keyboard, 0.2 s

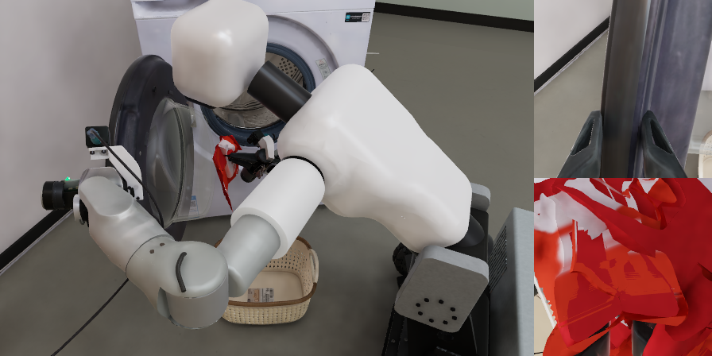R -100 596 793, -90 -40 -17, -43 84 33, 10. L -264 415 511, -26 32 91, 96 9 25, 18. Camera 1028, 0 65 76, 100 0 0

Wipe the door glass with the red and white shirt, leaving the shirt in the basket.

R> w3 i1 x10 L> x5
